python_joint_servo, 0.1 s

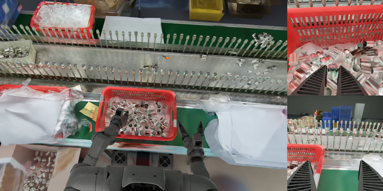R joints -144 3 9 -165 4 -25 7, 347 -256 286, 92 2 -40, 3 -100 3, 119. L joints 93 21 9 -135 -34 61 25, 460 156 90, 69 -12 -71, -16 -99 0, 29. Camera -7 11 1338, 44 1 -90, 7 -100 2
right.servo_j([-2.517, 0.059, 0.161, -2.885, 0.062, -0.430, 0.130])
right.gripper.move(0.119)
left.servo_j([1.621, 0.368, 0.165, -2.365, -0.599, 1.063, 0.435])
left.gripper.move(0.029)

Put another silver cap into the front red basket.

left.servo_j([1.621, 0.370, 0.165, -2.360, -0.597, 1.060, 0.431])
left.gripper.move(0.039)
